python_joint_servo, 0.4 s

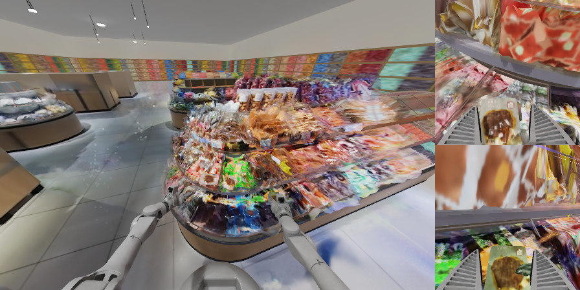R joints -60 -15 -4 -73 8 -2 -15, 578 -395 776, 85 -26 -46, -16 -96 24, 78. L joints 49 14 0 -62 -8 6 -24, 626 240 769, 80 -30 -52, -29 -95 11, 77. Base. Camera 53 25 1551, 84 -1 -55, 0 -100 1
right.servo_j([-1.054, -0.259, -0.078, -1.272, 0.140, -0.035, -0.255])
right.gripper.move(0.078)
left.servo_j([0.848, 0.245, 0.007, -1.082, -0.146, 0.100, -0.422])
left.gripper.move(0.077)
base.move(0.000, 0.000, 0.000)

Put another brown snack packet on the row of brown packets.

right.servo_j([-1.055, -0.260, -0.075, -1.274, 0.142, -0.038, -0.255])
right.gripper.move(0.080)
left.servo_j([0.850, 0.246, 0.005, -1.084, -0.150, 0.101, -0.420])
left.gripper.move(0.080)
